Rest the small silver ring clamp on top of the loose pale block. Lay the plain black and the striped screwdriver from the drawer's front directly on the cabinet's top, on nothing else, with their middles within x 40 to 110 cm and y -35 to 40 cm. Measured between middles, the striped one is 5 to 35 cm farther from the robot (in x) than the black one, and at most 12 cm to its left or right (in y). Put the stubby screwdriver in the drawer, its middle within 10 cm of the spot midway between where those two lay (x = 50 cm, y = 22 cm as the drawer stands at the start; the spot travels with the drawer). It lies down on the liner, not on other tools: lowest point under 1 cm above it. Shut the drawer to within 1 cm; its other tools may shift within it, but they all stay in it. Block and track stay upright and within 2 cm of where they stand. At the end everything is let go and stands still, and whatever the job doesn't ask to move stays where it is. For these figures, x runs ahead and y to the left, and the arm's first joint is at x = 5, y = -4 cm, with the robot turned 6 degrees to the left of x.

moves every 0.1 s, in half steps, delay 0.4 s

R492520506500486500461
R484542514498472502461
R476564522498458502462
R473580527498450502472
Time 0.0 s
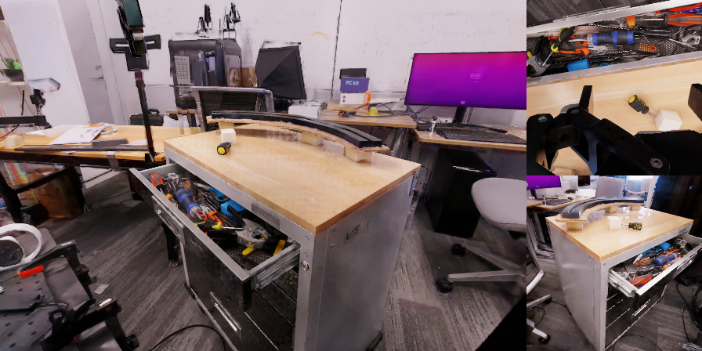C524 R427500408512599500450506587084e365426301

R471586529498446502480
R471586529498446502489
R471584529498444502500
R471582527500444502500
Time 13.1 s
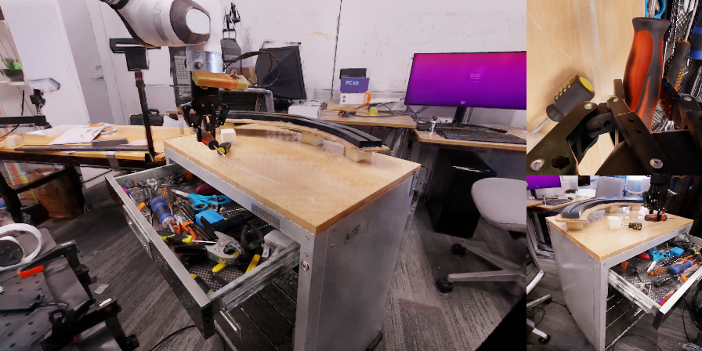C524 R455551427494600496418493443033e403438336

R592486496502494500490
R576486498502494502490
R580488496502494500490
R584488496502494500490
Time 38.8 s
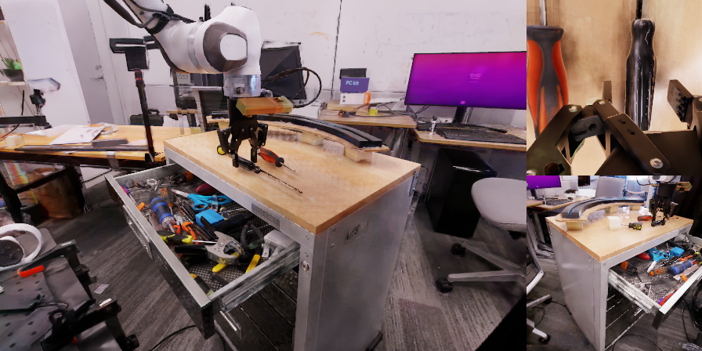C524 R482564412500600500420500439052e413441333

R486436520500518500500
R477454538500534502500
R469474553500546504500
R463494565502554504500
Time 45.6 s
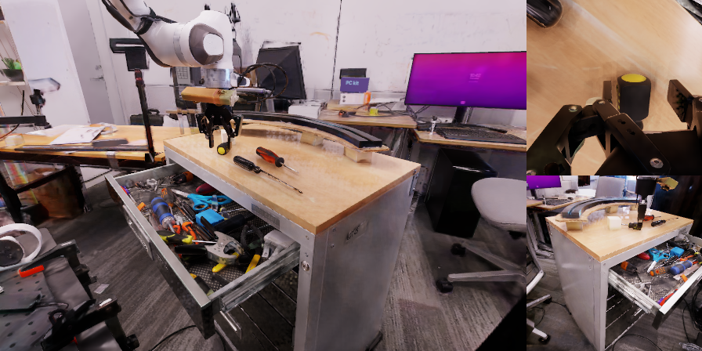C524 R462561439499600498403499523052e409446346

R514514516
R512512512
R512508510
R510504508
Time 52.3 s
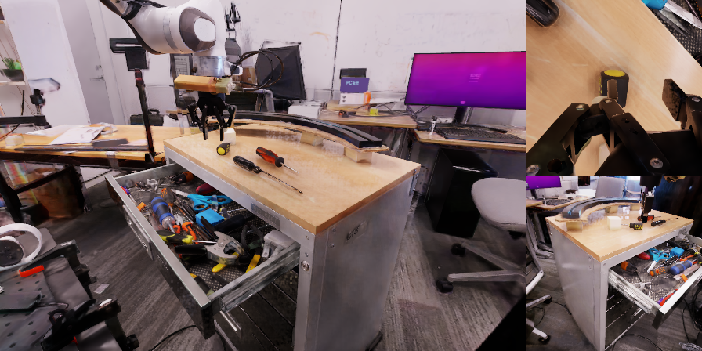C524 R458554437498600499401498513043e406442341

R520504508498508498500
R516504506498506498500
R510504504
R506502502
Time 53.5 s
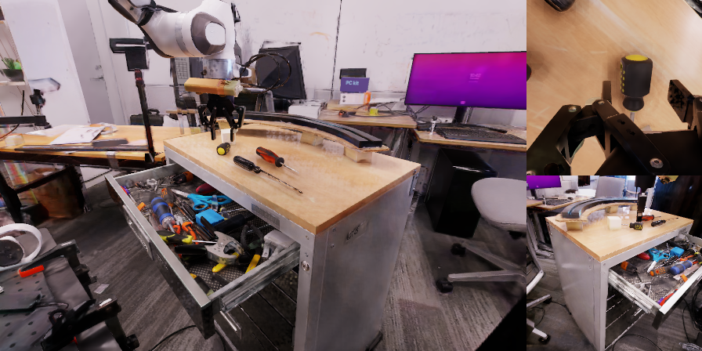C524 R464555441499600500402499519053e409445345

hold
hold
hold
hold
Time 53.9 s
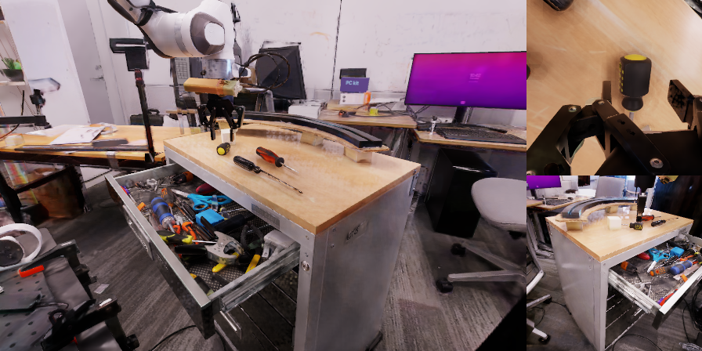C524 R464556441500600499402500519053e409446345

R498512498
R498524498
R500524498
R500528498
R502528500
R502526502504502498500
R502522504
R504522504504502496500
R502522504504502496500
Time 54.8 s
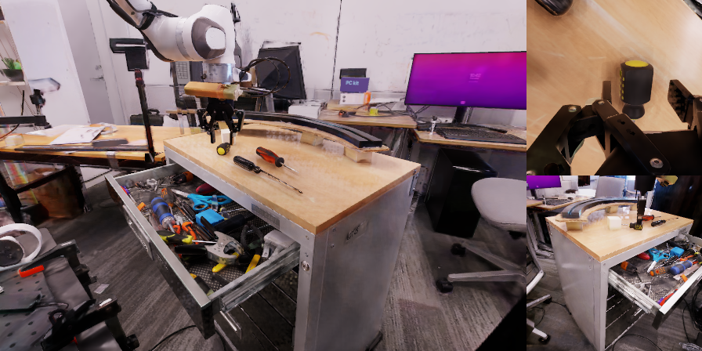C524 R464558440499600498402499519053e409446346

R502524504506502496500
R502524504506502498500
R502518502
R500514502
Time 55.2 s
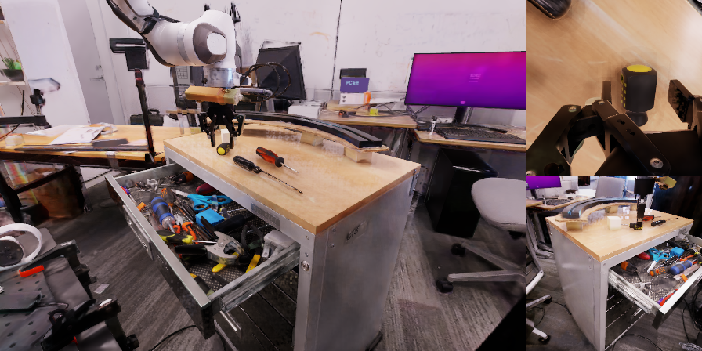C524 R464561440498600497402499520053e410447346

R500508502
R500506502506500496500
R500504502506500496500
R500504502
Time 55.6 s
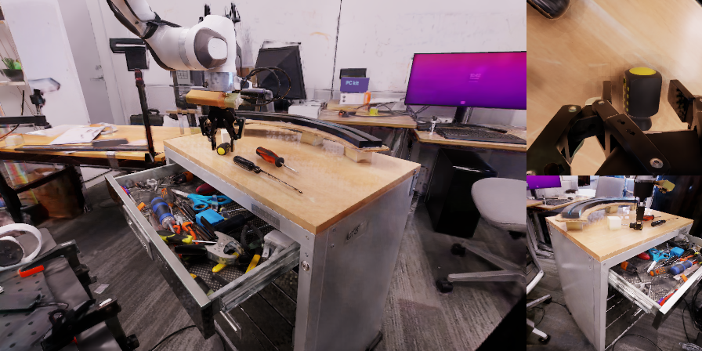C524 R464564440498600497402499520053e411448347

R498504498
R498502496
R498498494
R498494494
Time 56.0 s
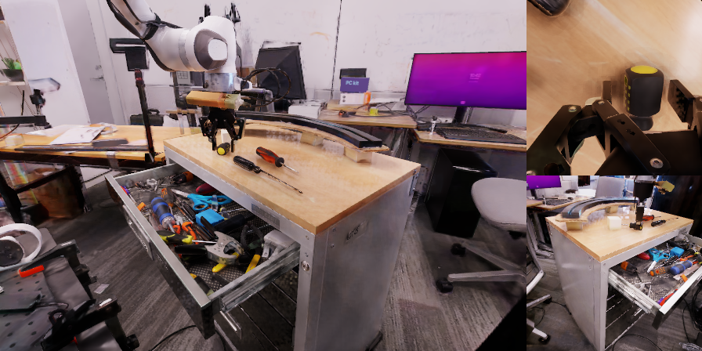C524 R464564441499600499402499520053e411448347

R498492496
R498492496
R498496498
hold
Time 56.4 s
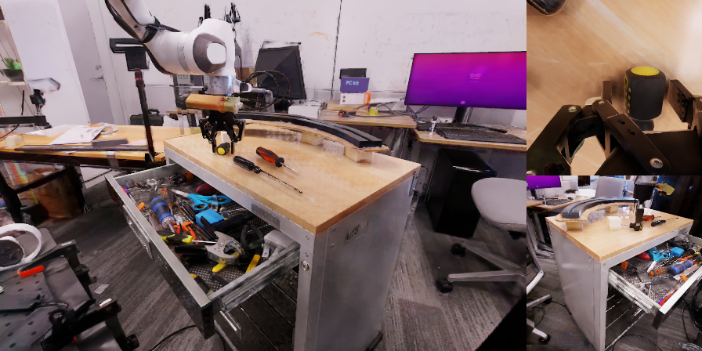C524 R464565441500600500402500520053e411448347

hold
hold
hold
hold
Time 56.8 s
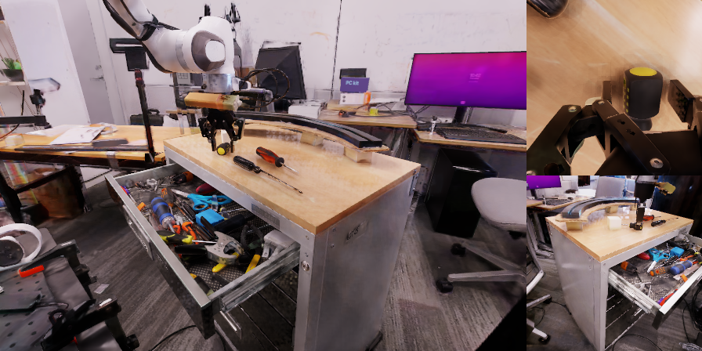C524 R464564440500600500402500520053e410447346

hold
R502500502500500500460
R502500502500500500460
R502500502500500500460
R502500502500500502460
R502500502500500502468
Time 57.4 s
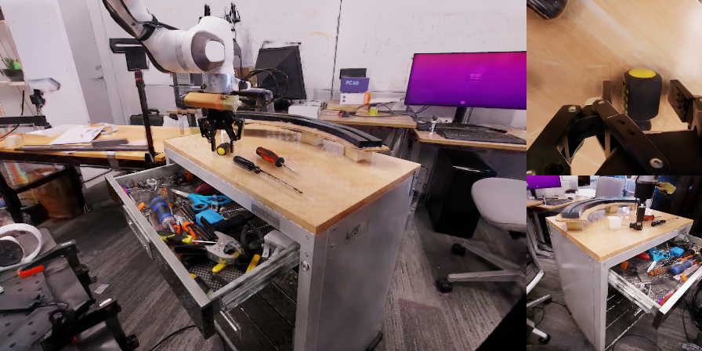C524 R464564440500600500402500520052e410447346

R502500502500500502470
R502500502500500502470
R502500502500500502470
hold
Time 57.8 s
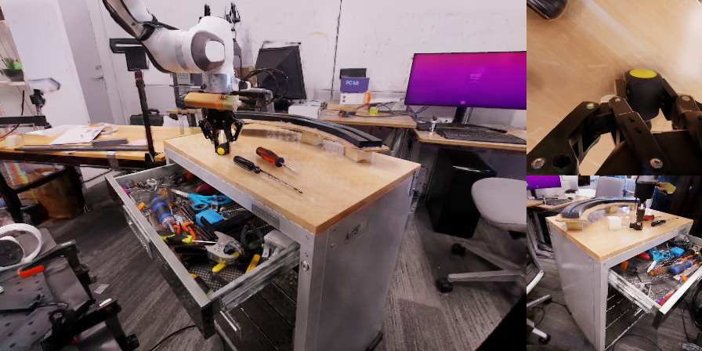C524 R464564440500600500402500520031e410447346

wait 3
R496478492
R494456480
R475432462498496502490
R455414447498492502490
R425426444500482504490
R401450440500472506490
R387474438498468508490
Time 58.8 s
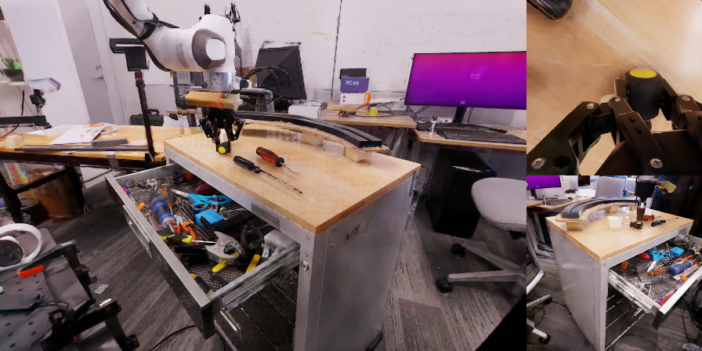C524 R465562440500600500402500521031e410446345

R385490438498466508490
R387496440498466508490
R391496442500466506490
R419494452502476504490
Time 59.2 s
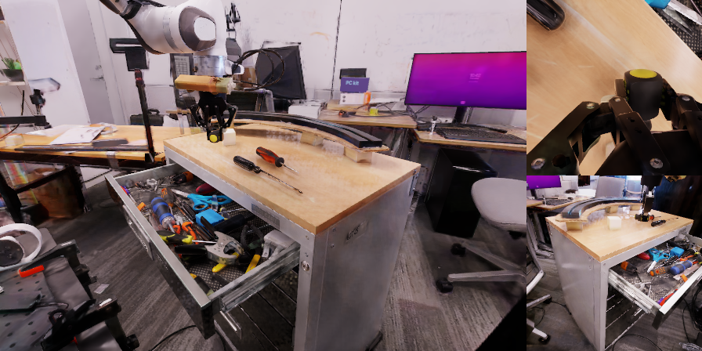C524 R459553437499600500401499515031e405441341

R421494454502474502490
R419494454504472502490
R407496454504468504490
R425496462504476502490
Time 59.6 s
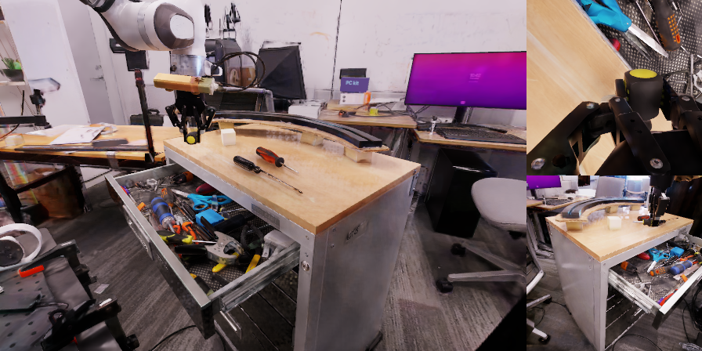C524 R442553431494600498400494497031e399436335

R427508463504474502490
R425520464506468502490
R425528466506468502490
R431548467506476500490
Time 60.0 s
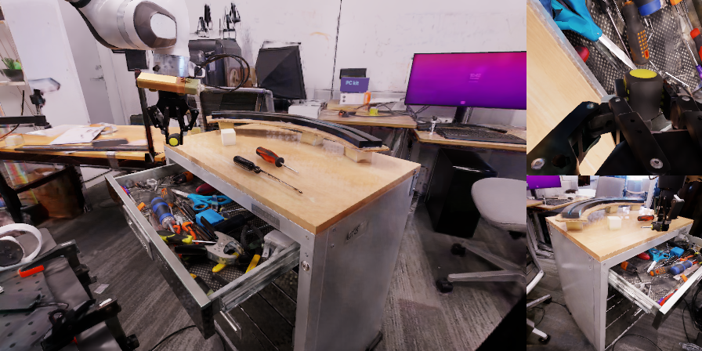C524 R432553427492600496401491486031e394433332

R439562469506486498490
R445574469506492498490
R457584475504496498490
R470592483
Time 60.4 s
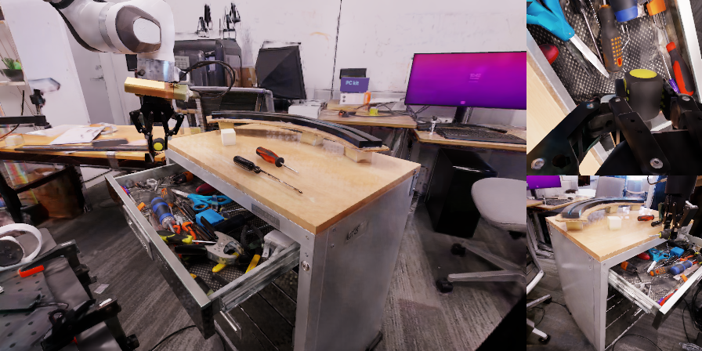C524 R420556423489599494405488471031e391432330

R478600488
R486578492
R488576494
R490568496
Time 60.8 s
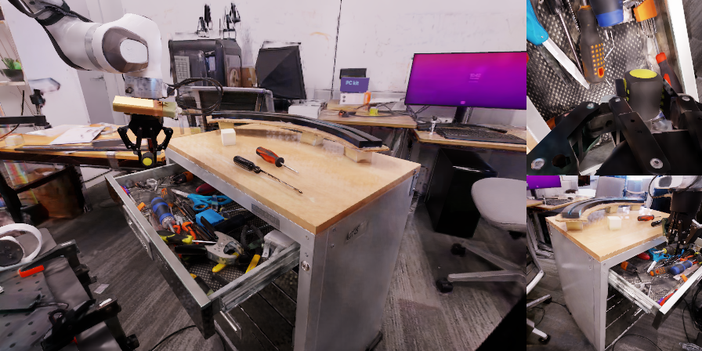C524 R413566419489599495407488467031e391432331

R492564496
R492560494
R492552494
R494542496
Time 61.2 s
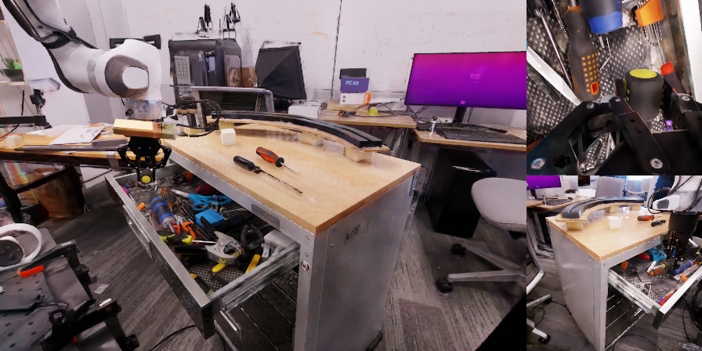C524 R411579418488599495407487466031e395435337

R496534496
R496526496
R496524496
R496522496
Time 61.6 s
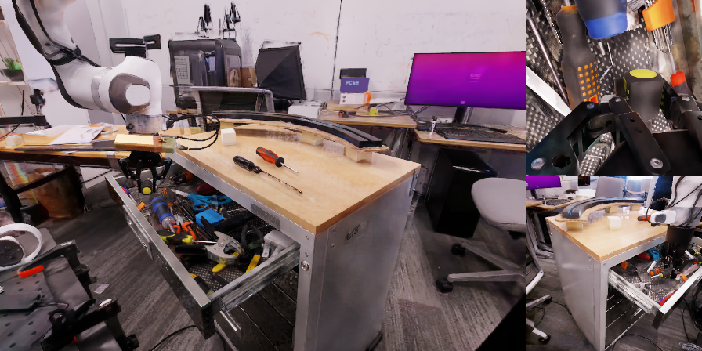C524 R410587418488599495407487466031e398439341

R496522496
R496520496
R498514498
R498508498
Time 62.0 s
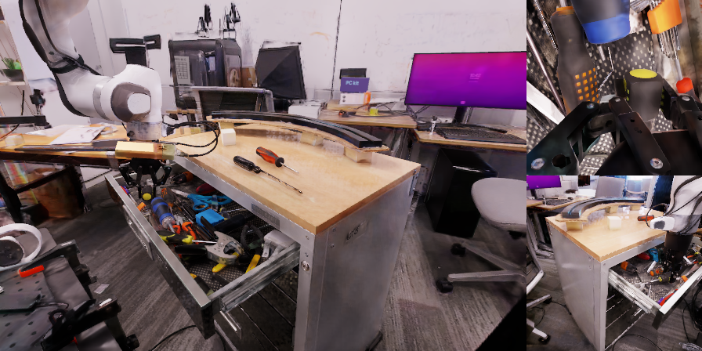C524 R409591417488599495407487467031e400441344

R498504498
hold
hold
R498502496
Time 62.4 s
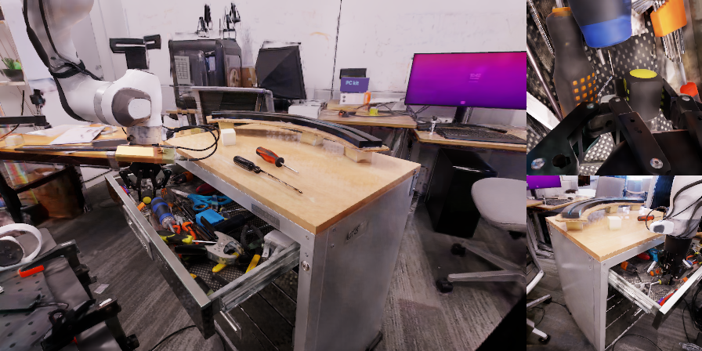C524 R409594417488599495407487467031e401442345

R498502494502500498515
R500500494502500498515
R500498496500500500515
R500498496500500500509
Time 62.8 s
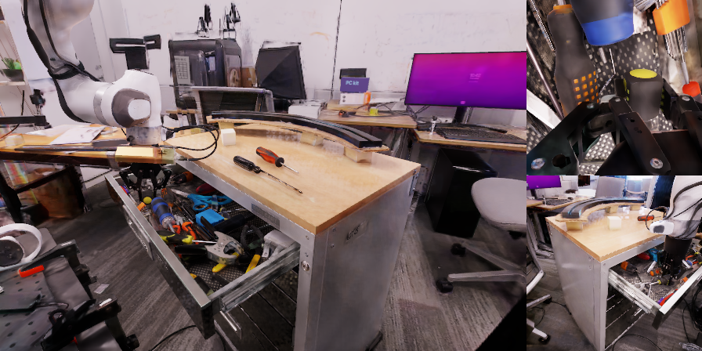C524 R409594418489599495407488466031e401442345

R500496498
R502496500
R502496500
R502496500
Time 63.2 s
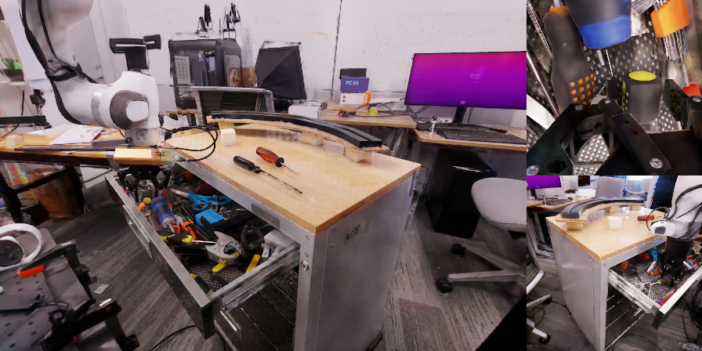C524 R408595417490599496406489466045e401442345

R502496500
R500496500
hold
R500476498
R498454498
R494442516500498500500
R487438530500496502500
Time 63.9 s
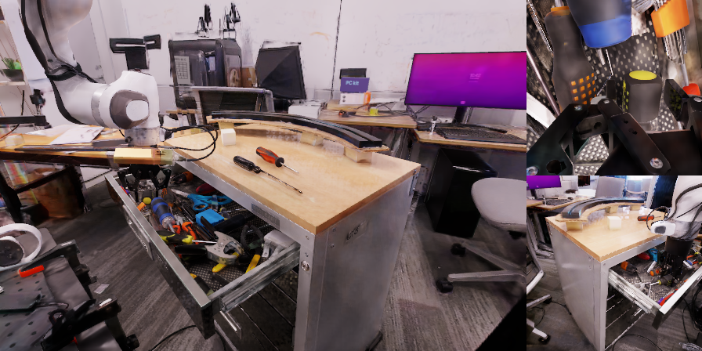C524 R409594417490599496406490466046e400442345

R477458554500492502500
R472478577502488502500
R472498585502488504500
R474512587500488504500
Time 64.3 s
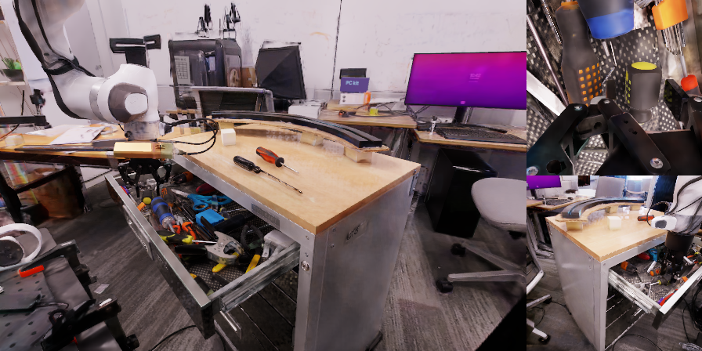C524 R410589419492600498406492466046e399440343

R478520582498490504500
R482524576498490502500
R485524568498492502500
R487524558496494502500
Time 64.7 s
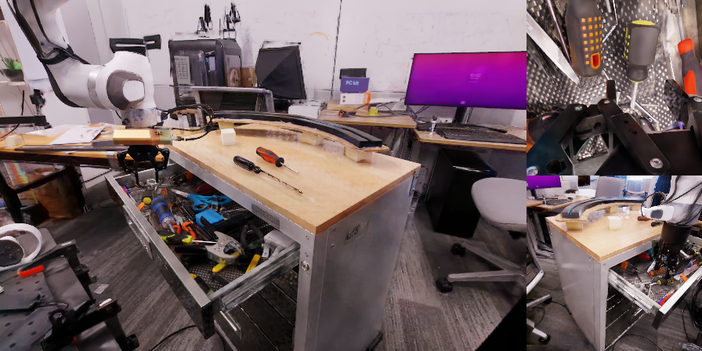C524 R407583428494600501408495461046e396439343

R491522548496496502500
R495520542496496502500
R497518536496496502500
R497518532494498502500
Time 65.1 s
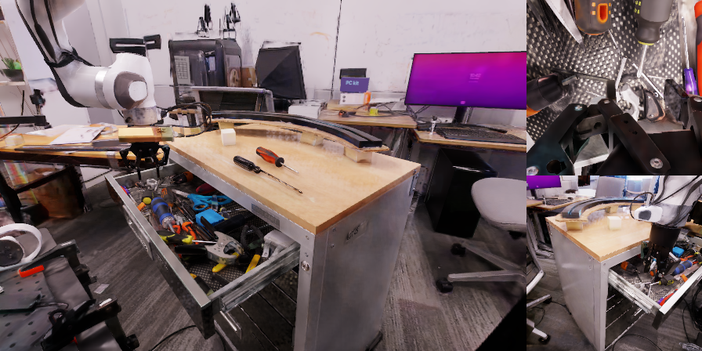C524 R404584437494600503410496456046e397442348

R497516530494498502500
R495516530494498502500
R497516526
R498518520
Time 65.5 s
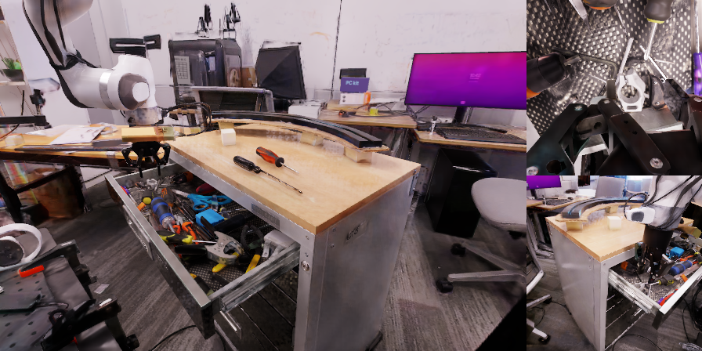C524 R403585442494600504411496455046e398445350

R500518514
R500518512
R500516510
R500514510
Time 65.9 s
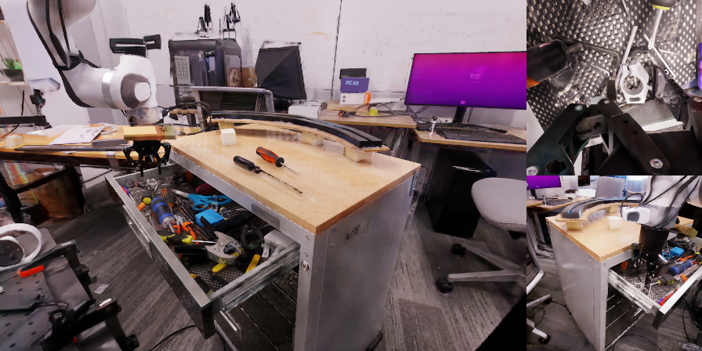C524 R402585444493600504411496454046e399446352

R500514510
R500510508
R500506504
hold
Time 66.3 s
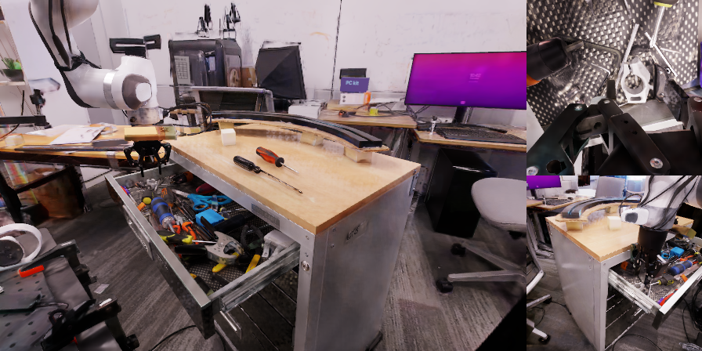C524 R402586445493600503411495454046e399447353

hold
R500496498
R500496498
R500496496
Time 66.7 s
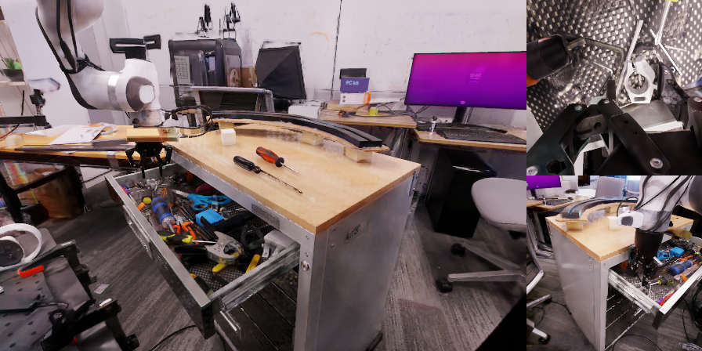C524 R402588446492600501411494454046e400449354

R500496496
R500496496
R500496496
R500496496
R500496496
R500496496
R500496496
R500498496
R500498496
R500500496
R500500496
R500502496
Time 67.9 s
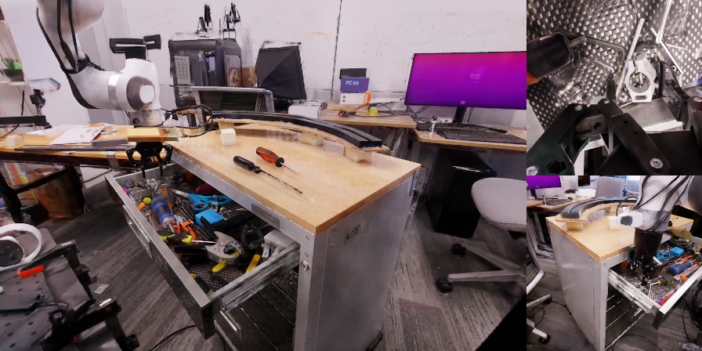C524 R402587447493600502411494454046e400449354

hold
hold
hold
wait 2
R498510500502498500500
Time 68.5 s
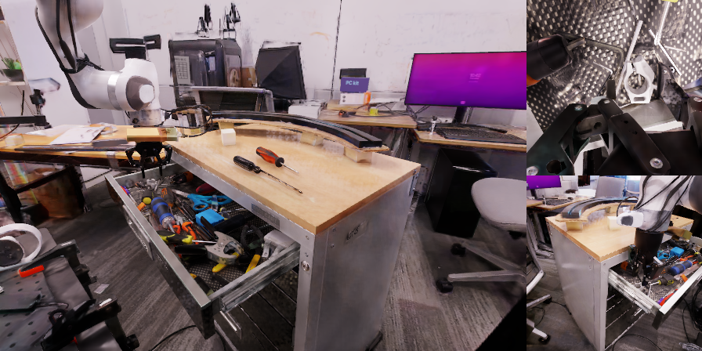C524 R402587446493600501411494454046e400448354

R498520500
R498526502
R498526506
R498528510
R496530514
R494534514504498500500
R494536516
R494534516
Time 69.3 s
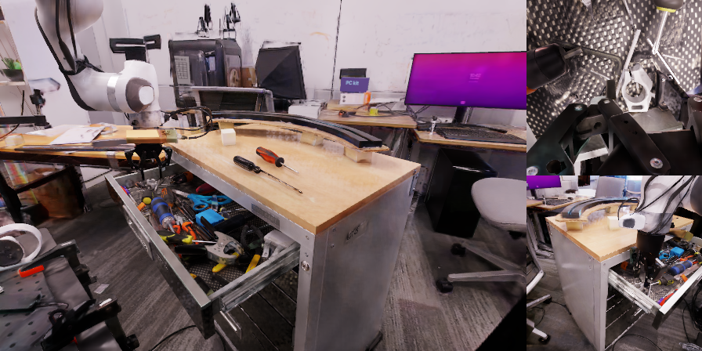C524 R402589444493600500412494453046e400448354

R496528518
R498522518
R498518520
R498516520
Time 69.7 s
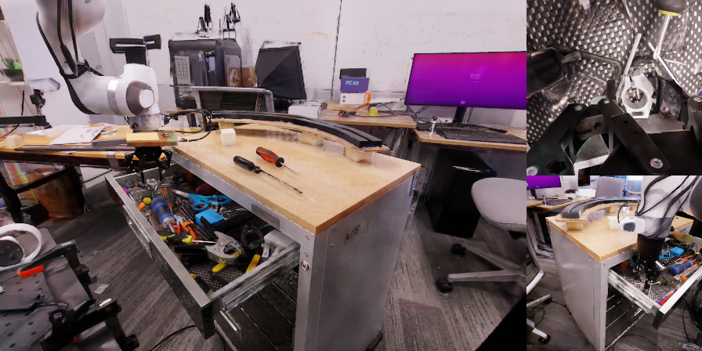C524 R402591444494600500412494453046e400449355

R498516520
R498516516
R498512514
R500506512
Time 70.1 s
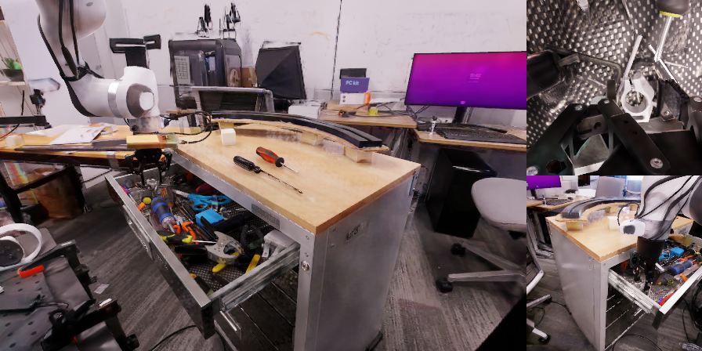C524 R402592444494600500412494453046e400450356

R500506510
R500506506
R500506502
R500506502
